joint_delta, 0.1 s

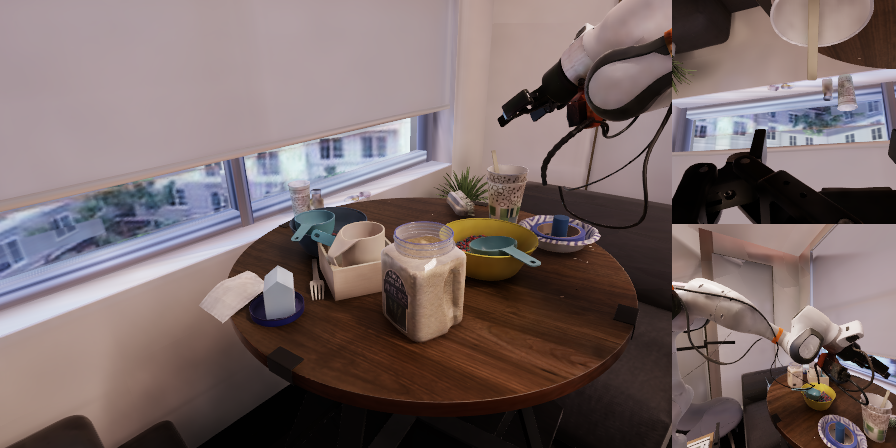R joints -7 -1 -14 -120 -5 172 4, 667 -263 244, 74 -29 -61, 36 93 0, 87. Camera 303 626 393, 68 -63 -38, -70 -71 -7

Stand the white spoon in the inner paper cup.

R501506499503486505519500
